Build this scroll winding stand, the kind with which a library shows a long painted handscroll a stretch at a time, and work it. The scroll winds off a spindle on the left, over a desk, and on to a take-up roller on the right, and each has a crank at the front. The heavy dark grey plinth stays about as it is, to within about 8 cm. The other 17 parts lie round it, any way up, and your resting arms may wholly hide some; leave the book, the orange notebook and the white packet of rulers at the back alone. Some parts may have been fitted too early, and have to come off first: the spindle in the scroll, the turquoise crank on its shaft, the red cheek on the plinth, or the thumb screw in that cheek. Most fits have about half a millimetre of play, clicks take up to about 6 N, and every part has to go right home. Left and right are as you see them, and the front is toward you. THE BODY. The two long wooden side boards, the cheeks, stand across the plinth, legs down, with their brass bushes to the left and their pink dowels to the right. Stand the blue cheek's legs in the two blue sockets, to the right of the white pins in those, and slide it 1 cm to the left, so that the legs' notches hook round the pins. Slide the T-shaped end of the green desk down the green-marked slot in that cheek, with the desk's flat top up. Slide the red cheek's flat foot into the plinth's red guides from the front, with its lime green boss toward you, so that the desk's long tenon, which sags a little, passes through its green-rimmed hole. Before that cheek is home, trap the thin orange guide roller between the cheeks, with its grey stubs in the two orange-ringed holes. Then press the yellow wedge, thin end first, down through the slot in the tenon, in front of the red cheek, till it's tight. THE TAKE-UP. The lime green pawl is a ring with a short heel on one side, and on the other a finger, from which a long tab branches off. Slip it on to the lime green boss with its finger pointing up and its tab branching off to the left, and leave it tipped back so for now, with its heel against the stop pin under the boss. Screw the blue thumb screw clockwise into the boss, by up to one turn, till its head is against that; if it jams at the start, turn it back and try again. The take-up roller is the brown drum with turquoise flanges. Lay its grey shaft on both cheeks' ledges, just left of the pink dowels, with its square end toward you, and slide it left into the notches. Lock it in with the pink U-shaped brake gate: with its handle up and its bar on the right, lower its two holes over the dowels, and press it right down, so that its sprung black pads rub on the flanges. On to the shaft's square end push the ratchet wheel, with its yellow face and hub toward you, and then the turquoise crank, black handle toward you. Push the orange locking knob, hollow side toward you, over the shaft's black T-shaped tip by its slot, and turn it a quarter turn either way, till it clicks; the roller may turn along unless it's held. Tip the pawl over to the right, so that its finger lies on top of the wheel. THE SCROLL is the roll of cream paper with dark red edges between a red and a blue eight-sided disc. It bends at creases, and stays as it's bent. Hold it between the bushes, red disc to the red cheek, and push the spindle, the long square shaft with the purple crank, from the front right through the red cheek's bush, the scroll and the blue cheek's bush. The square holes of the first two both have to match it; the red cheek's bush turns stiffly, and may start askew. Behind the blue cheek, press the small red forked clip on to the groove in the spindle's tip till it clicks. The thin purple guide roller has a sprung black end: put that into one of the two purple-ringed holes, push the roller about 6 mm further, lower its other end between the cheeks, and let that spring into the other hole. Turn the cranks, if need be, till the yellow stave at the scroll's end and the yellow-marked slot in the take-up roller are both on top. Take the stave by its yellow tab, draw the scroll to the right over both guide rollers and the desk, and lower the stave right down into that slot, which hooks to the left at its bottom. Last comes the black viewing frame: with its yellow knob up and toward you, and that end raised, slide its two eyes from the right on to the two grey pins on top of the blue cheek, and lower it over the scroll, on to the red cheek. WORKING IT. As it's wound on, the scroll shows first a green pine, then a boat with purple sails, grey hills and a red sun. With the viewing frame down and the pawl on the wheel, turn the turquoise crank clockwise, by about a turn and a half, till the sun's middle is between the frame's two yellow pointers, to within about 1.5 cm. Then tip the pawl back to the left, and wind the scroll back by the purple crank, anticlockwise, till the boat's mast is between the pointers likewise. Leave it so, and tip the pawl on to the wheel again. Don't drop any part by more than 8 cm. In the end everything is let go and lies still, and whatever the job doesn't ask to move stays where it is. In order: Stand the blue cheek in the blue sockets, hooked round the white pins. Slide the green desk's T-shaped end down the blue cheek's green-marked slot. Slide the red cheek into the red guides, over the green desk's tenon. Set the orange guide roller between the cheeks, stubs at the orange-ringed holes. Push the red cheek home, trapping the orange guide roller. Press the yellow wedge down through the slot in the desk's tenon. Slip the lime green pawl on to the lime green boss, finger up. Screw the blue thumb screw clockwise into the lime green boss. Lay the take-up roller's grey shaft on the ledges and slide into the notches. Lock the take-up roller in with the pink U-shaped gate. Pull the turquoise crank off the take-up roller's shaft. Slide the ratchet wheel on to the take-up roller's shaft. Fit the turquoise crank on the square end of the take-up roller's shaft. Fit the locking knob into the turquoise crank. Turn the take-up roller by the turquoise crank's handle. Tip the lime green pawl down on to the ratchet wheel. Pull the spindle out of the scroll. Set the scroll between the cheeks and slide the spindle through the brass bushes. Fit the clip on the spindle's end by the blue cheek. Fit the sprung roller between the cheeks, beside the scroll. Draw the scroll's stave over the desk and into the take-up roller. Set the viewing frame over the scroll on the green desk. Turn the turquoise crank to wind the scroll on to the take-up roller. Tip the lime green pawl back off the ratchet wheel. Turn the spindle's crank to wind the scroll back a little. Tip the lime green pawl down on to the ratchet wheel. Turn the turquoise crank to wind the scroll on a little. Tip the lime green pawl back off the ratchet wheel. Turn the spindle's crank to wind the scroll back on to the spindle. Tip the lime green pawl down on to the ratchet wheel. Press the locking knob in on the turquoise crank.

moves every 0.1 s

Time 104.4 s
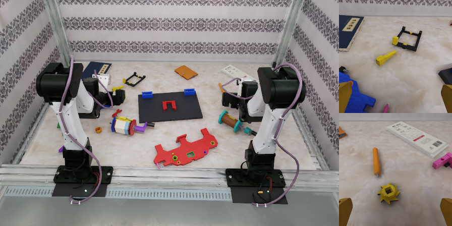C544 R573690478501542591600501499093 L432687482521536591598493480093

R498480494498500500500 L499479492497499501500
R496459488497500500500 L498457485495499501500
R495438484491500500500 L497438480489498503500
R493430484485500500500 L497434480482496504500
